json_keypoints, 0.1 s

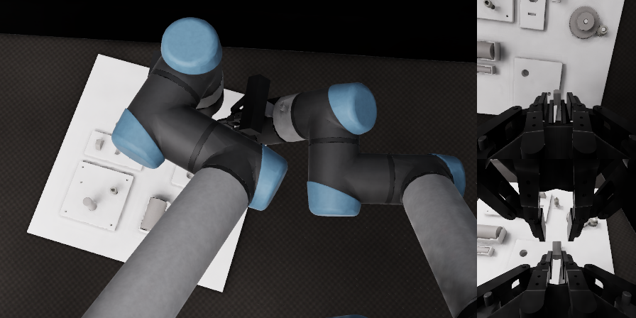R 589 61 103, 10 70 -71, 99 -14 0, 11. L 593 92 137, 1 0 -100, 99 -14 1, 27. Camera 239 20 1111, 28 1 -96, 4 -100 0
{"right": {"points": [577.1, -22.9, 187.7, 573.4, 63.3, 102.9, 604.5, 59.0, 103.0]}, "left": {"points": [592.2, 92.5, 257.4, 616.2, 89.2, 137.5, 569.5, 95.7, 137.2]}}

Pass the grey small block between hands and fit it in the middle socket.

{"right": {"points": [576.9, -22.9, 187.6, 578.9, 62.5, 102.8, 598.7, 59.8, 102.9]}, "left": {"points": [594.0, 96.4, 247.6, 617.5, 92.4, 127.7, 570.8, 98.9, 127.5]}}
